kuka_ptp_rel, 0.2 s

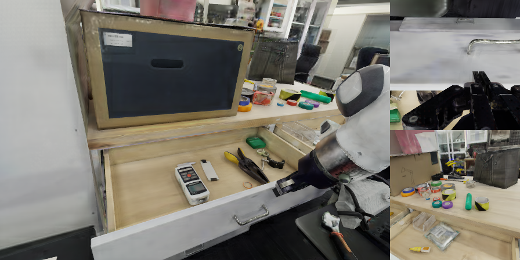R joints 65 9 -10 -154 -87 160 138, 243 327 -31, 44 1 -90, 0 100 1, 1. Camera 33 705 311, 78 -42 -47, -43 -90 10

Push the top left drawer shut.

PTP_REL {A1 -0.63, A2 5.25, A3 -0.05, A4 2.91, A5 -5.76, A6 0.73, A7 6.32}
GRIP(0.0)
